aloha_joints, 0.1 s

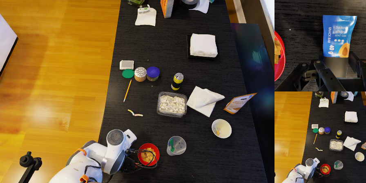R joints 91 33 -38 -145 64 158 -21, 309 253 35, -1 -4 -100, -27 96 -3, 48. Camera 170 128 1137, 43 13 -89, 29 -96 0
[1.586, 0.577, -0.669, -2.538, 1.120, 2.764, -0.369, 0.55]

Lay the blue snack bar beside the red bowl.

[1.530, 0.561, -0.599, -2.557, 1.243, 2.817, -0.506, 0.55]
